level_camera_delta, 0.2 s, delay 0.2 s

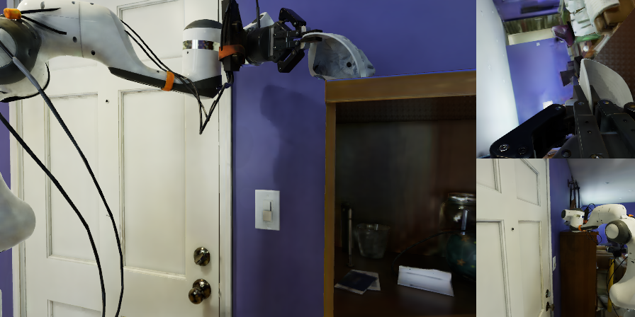R 146 -219 556, 61 17 -78, 0 98 21, 7. Camera -109, 0 3 100, 100 0 0

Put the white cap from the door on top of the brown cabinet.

R613466460474493517493
